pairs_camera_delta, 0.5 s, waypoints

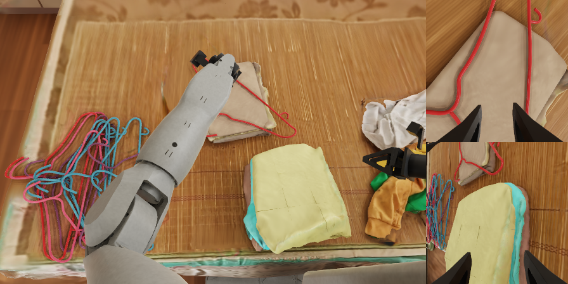R 414 49 790, -69 -8 72, 69 24 69, 50. L 26 -183 955, 1 -3 100, 64 -77 -3, 30. Base. Head 0 65. Camera 914, 3 -42 -91

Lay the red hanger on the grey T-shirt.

R: position x=+0 y=+0 z=+0 grip=+1 | L: position x=-84 y=+16 z=-64 rotation rx=+0.5 ry=-0.2 rz=+0.2 grip=+2 | base forward=+0 left=+0 turn_left=+0.0 | head pan=+0.0 tilt=+0.1
